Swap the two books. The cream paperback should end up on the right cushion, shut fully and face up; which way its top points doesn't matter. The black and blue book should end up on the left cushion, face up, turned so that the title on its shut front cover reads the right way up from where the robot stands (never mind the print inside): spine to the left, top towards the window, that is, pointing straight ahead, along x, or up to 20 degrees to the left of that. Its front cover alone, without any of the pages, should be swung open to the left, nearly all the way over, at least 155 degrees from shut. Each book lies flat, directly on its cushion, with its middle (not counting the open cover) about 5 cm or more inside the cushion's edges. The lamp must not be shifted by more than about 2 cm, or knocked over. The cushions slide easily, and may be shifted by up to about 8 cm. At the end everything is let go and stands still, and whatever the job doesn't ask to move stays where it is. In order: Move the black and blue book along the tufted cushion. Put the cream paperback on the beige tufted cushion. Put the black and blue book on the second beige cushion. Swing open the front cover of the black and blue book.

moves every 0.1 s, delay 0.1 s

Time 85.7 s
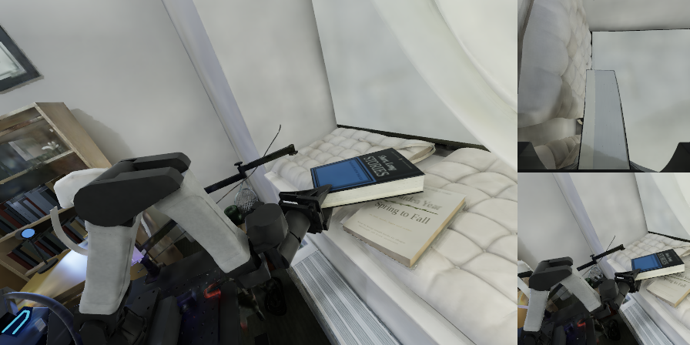C526 R517577349553503584502400502043

R485507527500474502490
R484515526499475504490
R483522525499475506490
R483533523498477507490
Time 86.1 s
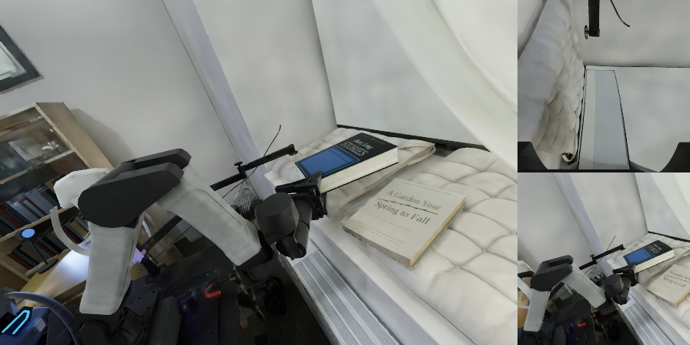C526 R515573358531500595497400501043

R484539521498479506490
R486537514498485506490
R488537507498491506490
R490534504499495506490
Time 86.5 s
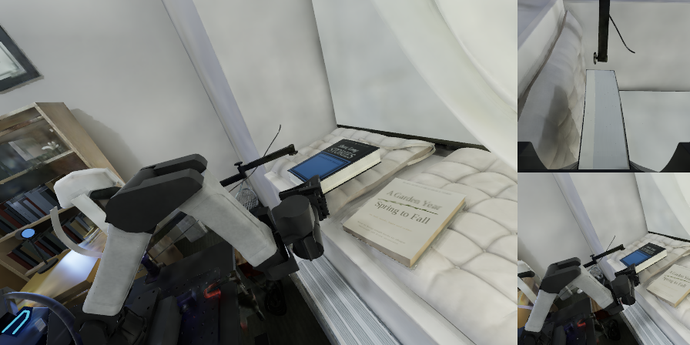C526 R512579362513501599498400502043

R494532503499498505490
R495531502499499505490
R495529501499499506490
R495527501499499505490
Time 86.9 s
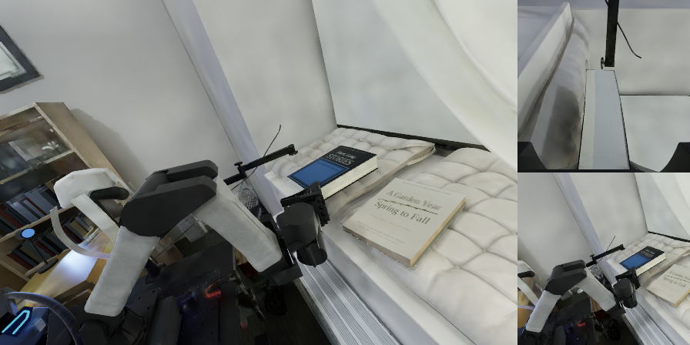C526 R512584363511502599498400502043

R495526502498499505490
R495526501498499505490
R494526501498499505490
R494525501498500505490
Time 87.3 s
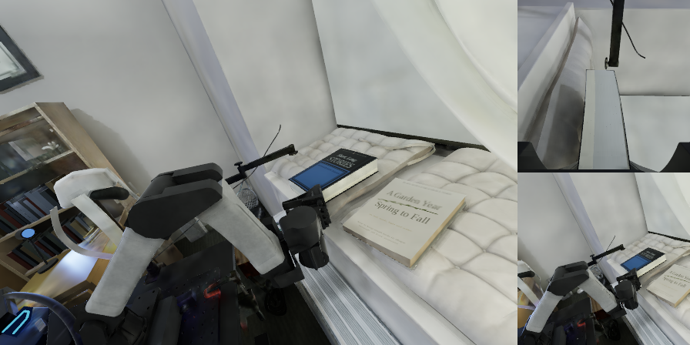C526 R512586363510502599498400502043

R493523501499500506490
R494521501499499506490
R494521501499499506490
R494521501499500507490
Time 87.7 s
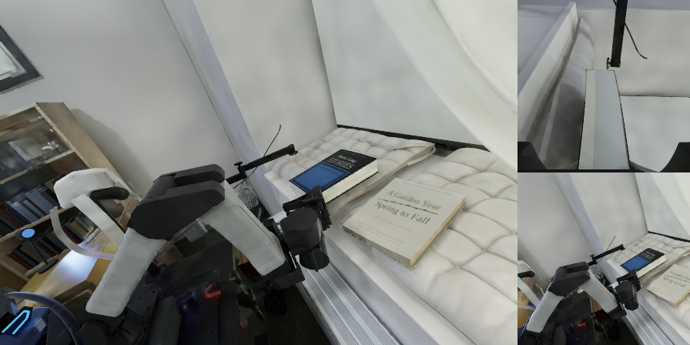C526 R512587363510502599497400503043

R494520501499500507490
R494518501499500506490
R495513501499500505490
R495508501499500503490
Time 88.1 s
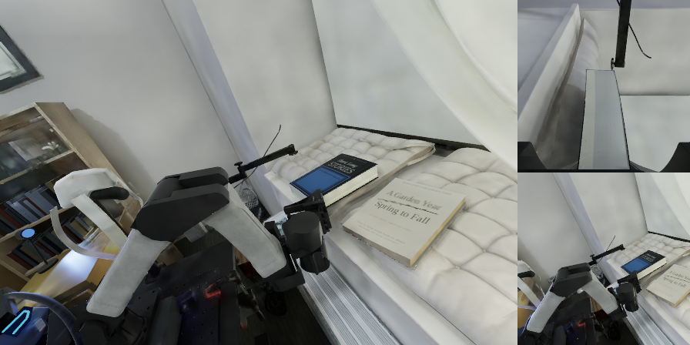C526 R512590363510503599499400503043

R496506501
R496505501500500503490
R496505501500500503490
R496505501500500504490
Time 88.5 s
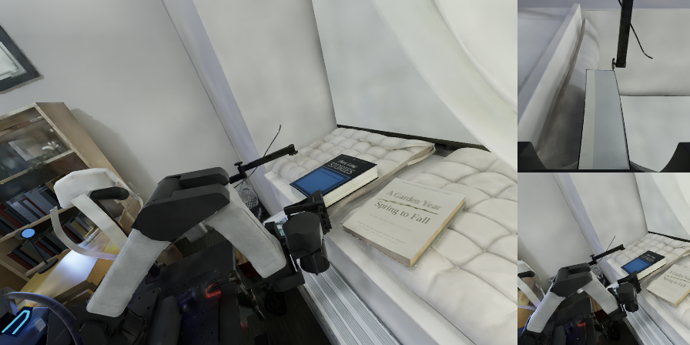C526 R511591363510503599499400504043

R496505500500499504490
R497504500500499503490
R497504500500499503490
R497504500500499503490
R497504500500499503490
R497503500
R498503500
R498503500
R498503500
R498503500
R498503500
R498503500
R498502500
R498502500
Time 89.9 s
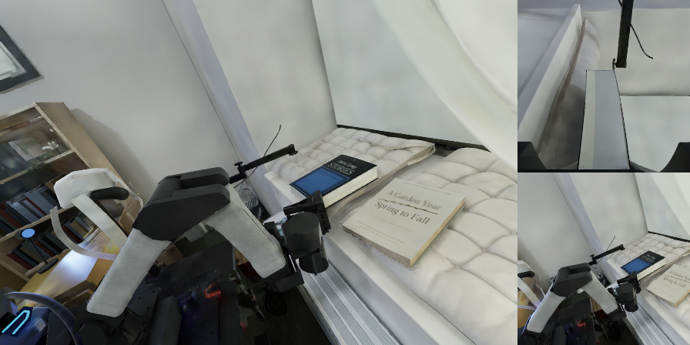C526 R511591363511504599500400504043

R498502500
R498502500
R498502500
R498502500
R498502500
R498502500500500501532
R499502500500500501532
R499502500500500501530
R506498499500502498509
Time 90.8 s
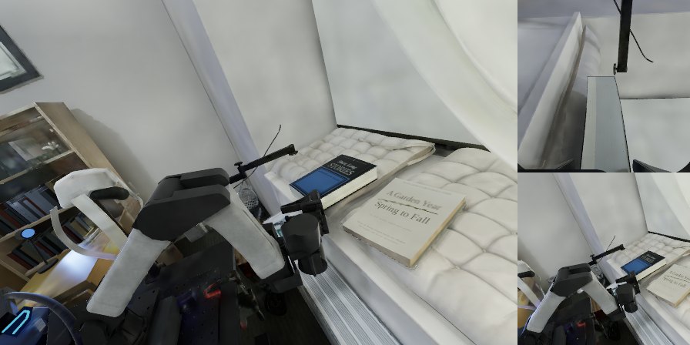C526 R509592363507504600503400503070

R508498498500504497500
R509497498500504497500
R508498498500504497500
R507498498500503497500
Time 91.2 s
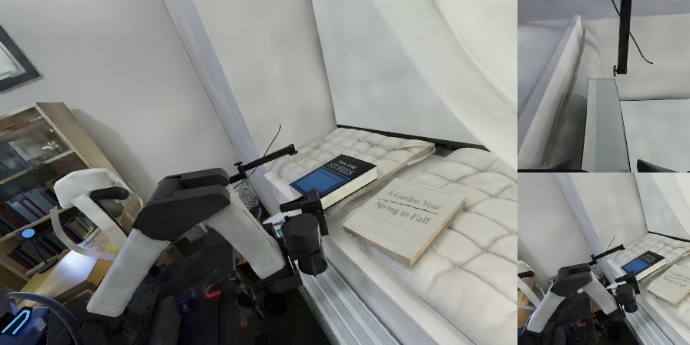C526 R509592363507504600504400503074

R507497491499505498500
R506498484499507498500
R504497471499510498500
R503495459499512498500
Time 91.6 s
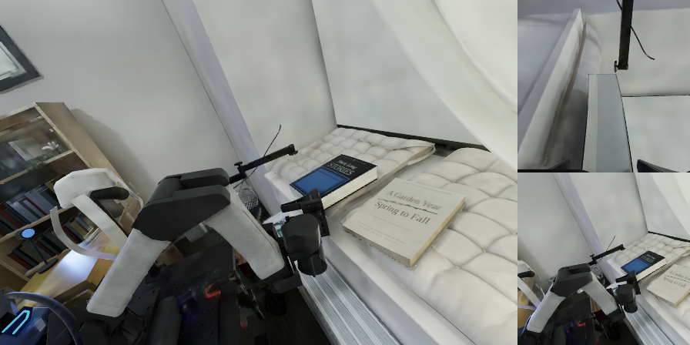C526 R509593362511504599503400504074

R505490458498512498500
R506483464498511497500
R507473481497507497500
R506466494496504497500
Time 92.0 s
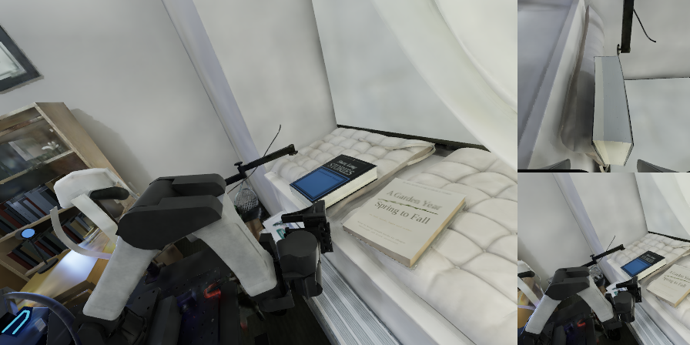C526 R510594351522507597507400505074

R507458502495502495500
R508453504494501493500
R504465505495501493500
R503474504497500491500
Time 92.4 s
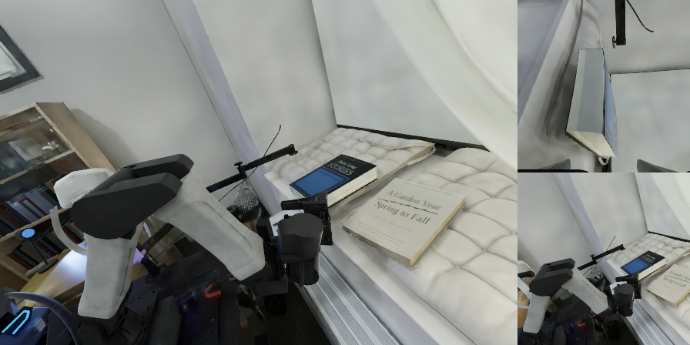C526 R513585350524513596511401510074

R502484502499500493500
R502490500499500496500
R501490500500500496500
R501490500500500496500
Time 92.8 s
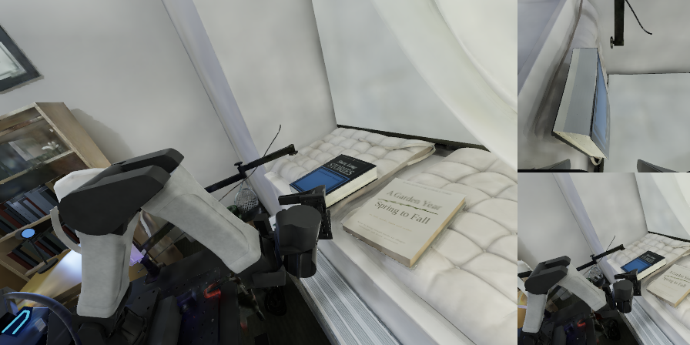C526 R513583351525513596507401512074

R501489500500500497500
R501491500
R501493500
R500498500
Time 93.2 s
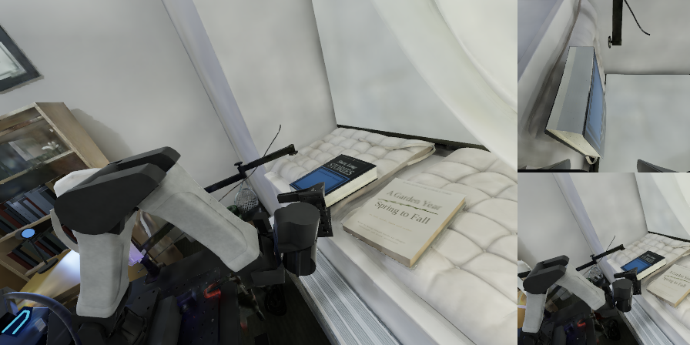C526 R513580351525513596504401512074

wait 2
R497502505
R495502510
R493502513
R491504514
